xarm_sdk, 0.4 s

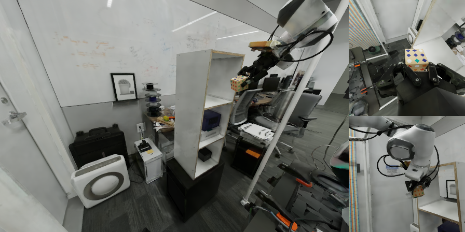R 497 -73 149, 35 59 -73, 91 -41 11, 58. Camera 170 515 216, 78 -48 -40, -52 -85 3
arm.set_servo_cartesian([497.3, -72.9, 149.3, 171.2, -42.6, 71.8])
arm.set_gripper_position(562)

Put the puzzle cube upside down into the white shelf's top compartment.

arm.set_servo_cartesian([548.1, -74.7, 109.4, 173.3, -52.1, 57.8])
arm.set_gripper_position(168)
